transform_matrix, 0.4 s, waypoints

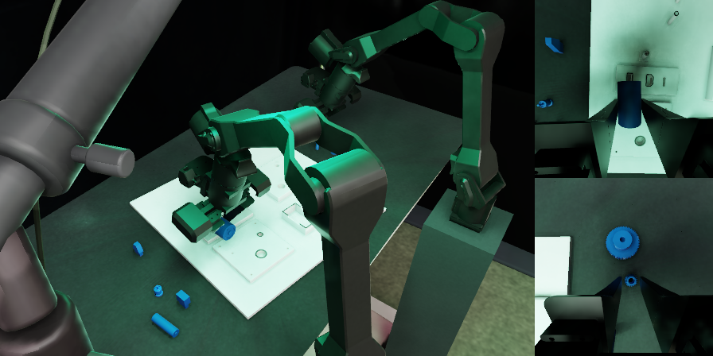R 419 -331 42, 43 -9 -90, -20 -98 0, 26. L 361 109 57, 27 -3 -96, -10 -99 0, 28. Camera -68 533 652, 46 -62 -63, -80 -60 0
right matrix: 0.884 -0.195 0.425 0.419 -0.176 -0.981 -0.086 -0.331 0.434 0.001 -0.901 0.042; gripper: 0.026
left matrix: 0.958 -0.104 0.268 0.361 -0.100 -0.995 -0.032 0.109 0.270 0.004 -0.963 0.057; gripper: 0.028

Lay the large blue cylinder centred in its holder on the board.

right matrix: 0.883 -0.195 0.426 0.419 -0.176 -0.981 -0.086 -0.331 0.434 0.001 -0.901 0.042
left matrix: 0.946 -0.161 0.281 0.290 -0.153 -0.987 -0.051 -0.002 0.285 0.005 -0.958 0.059; gripper: 0.000
